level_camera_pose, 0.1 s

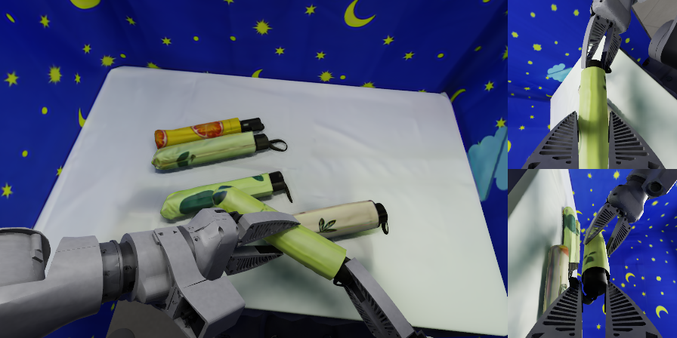R 161 451 49, -49 1 87, 2 -100 2, 39. L 54 439 102, 76 59 28, -35 73 -58, 55. Camera 578, 2 89 46, 100 -2 0
R540613262451501587502400502039 L514610276576559528465573442055

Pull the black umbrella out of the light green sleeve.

R540613262451501587502400502018 L514610276576559528465573442033
